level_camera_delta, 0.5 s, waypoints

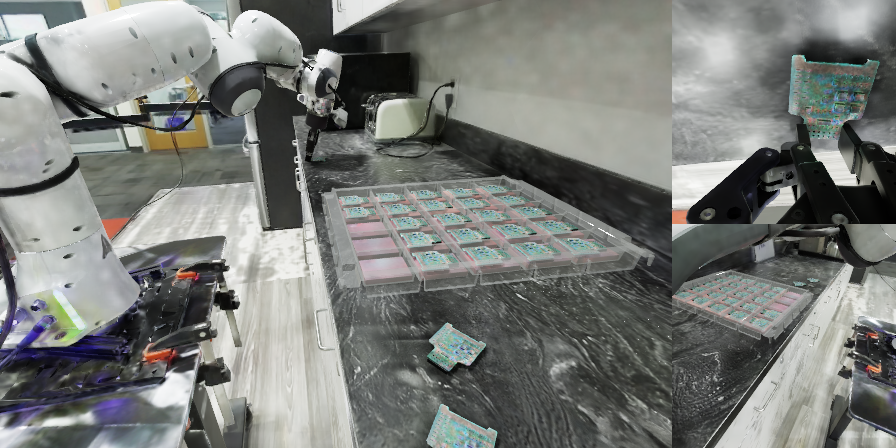R -108 308 1156, -27 96 11, -7 9 -99, 29. Camera 324, -2 45 89, 100 3 0

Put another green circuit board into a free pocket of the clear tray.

R511450468499519500471
